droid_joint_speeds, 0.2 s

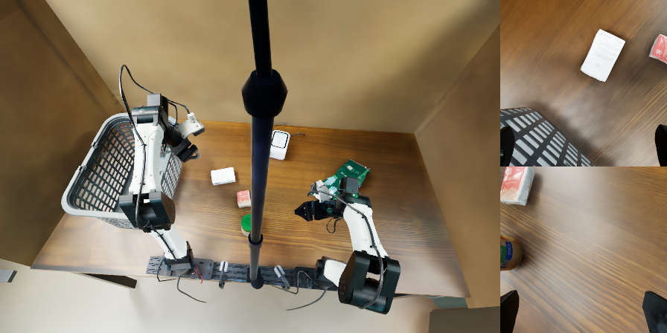R joints -9 68 42 -52 -37 -26, 227 -186 126, 27 56 -78, 41 -80 -43, 92. L joints 11 99 112 -86 20 57, 361 264 292, 34 -29 -90, -75 -65 -8, 92. Camera -147 15 979, 54 3 -84, 8 -100 1

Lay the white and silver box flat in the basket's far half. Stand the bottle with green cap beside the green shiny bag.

[0.94, -0.18, 0.04, 0.18, 0.46, 0.49, 0.05, -0.25, 0.12, -0.28, 0.28, 0.02, 0.14, 0.10]
